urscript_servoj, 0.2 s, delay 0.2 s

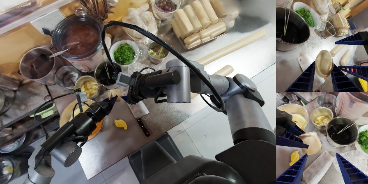R joints -39 -48 23 -131 -57 80 -73, 392 -62 204, 45 52 -72, 74 -67 -3, 71. L joints -39 61 -47 -117 74 25 53, 394 -8 183, 40 -81 -43, -42 -58 70, 35. Camera 230 -40 772, 20 -12 -97, -51 -86 0
servoj([-0.6888, -0.8341, 0.4040, -2.2885, -0.9869, 1.3963, -1.2828]) # right
rq_move(79) # right
servoj([-0.6850, 1.0615, -0.8258, -2.0467, 1.2840, 0.4286, 0.9183]) # left
rq_move(168) # left

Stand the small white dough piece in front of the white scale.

servoj([-0.8750, -0.6460, 0.5649, -2.0798, -0.9957, 1.7490, -0.7669]) # right
rq_move(91) # right
servoj([-0.3945, 1.3056, -0.8318, -2.3011, 0.9677, 0.3267, 1.0349]) # left
rq_move(173) # left
